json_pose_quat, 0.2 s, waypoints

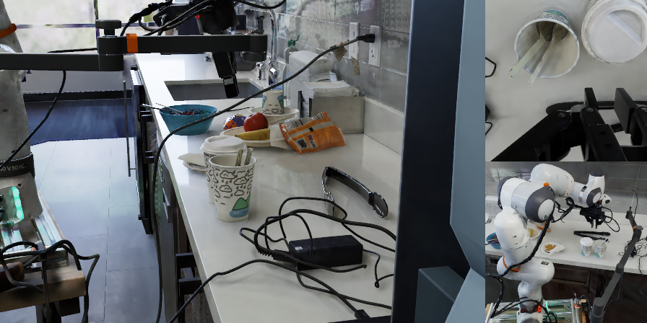R 384 -388 235, 17 -10 -98, 50 86 0, 24. Camera -111 -1482 424, 41 87 -26, 90 -43 -1
{"arm": {"position": [0.384, -0.388, 0.235], "rotation": [0.098, 0.260, 0.960, -0.027], "gripper": 0.024}}

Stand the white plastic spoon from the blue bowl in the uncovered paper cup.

{}
